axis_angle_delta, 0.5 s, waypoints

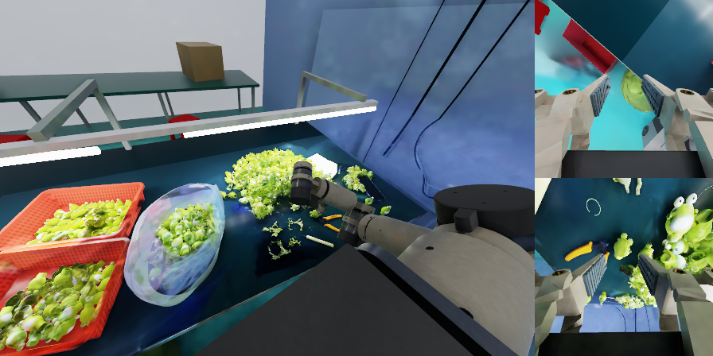R 397 -490 77, 1 -45 -89, 100 6 -2, 43. L 364 783 168, 12 23 -96, 53 -84 -14, 42. Base. Head -31 43. Camera 113 -30 678, 61 -42 -67, -53 -85 5

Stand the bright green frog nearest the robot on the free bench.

right position: 0.0 0.9 -0.4; rotation: -0.34 -0.54 -0.77 3.1; gripper: 4.3
left position: 0.0 0.0 0.0; rotation: 0.61 0.79 0.09 0.1; gripper: 4.3
base: 0.0 0.0 0.0
head: 0.1 0.0
